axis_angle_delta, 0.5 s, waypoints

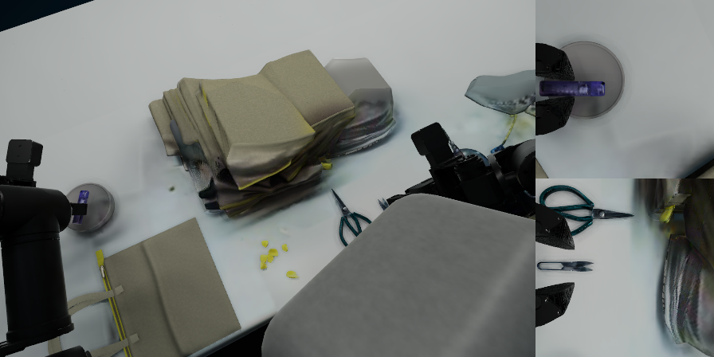R 224 -325 105, 26 0 -97, 0 -100 0, 42. L 542 386 82, 23 -13 -97, -48 -88 0, 20. Camera 158 59 860, 31 -15 -94, -44 -90 0

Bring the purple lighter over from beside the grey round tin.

right position: 0.0 0.0 0.0; gripper: 4.2
left position: -13.1 -10.4 0.2; rotation: 0.01 0.00 -1.00 31.1; gripper: 0.0
